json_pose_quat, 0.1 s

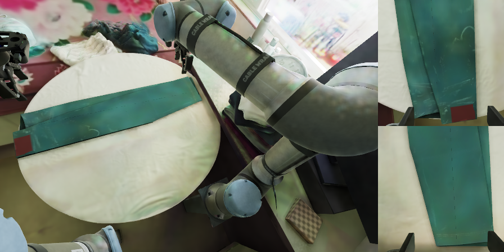R 584 -281 265, -1 0 -100, 100 -3 -1, 87. L 570 271 263, -1 0 -100, -100 3 1, 87. Camera 87 -12 749, 37 -34 -86, -37 -91 20
{"right": {"position": [0.584, -0.281, 0.265], "rotation": [0.002, -0.718, -0.696, 0.005], "gripper": 0.087}, "left": {"position": [0.570, 0.271, 0.263], "rotation": [0.004, 0.696, -0.718, 0.000], "gripper": 0.087}}

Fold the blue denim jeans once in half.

{"right": {"position": [0.582, -0.281, 0.266], "rotation": [0.000, -0.718, -0.696, 0.004]}, "left": {"position": [0.568, 0.272, 0.267], "rotation": [-0.001, 0.699, -0.715, 0.002], "gripper": 0.088}}
